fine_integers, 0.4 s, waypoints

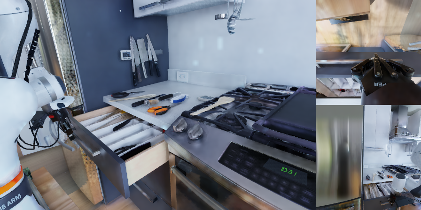R 261 327 -83, 20 -3 -98, 8 100 -1, 0. Camera 50 -499 318, 66 67 -34, 70 -71 -6
26141,32695,-8285,1218,29369,-256,48

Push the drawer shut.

34683,32982,-9014,1003,28749,-161,1
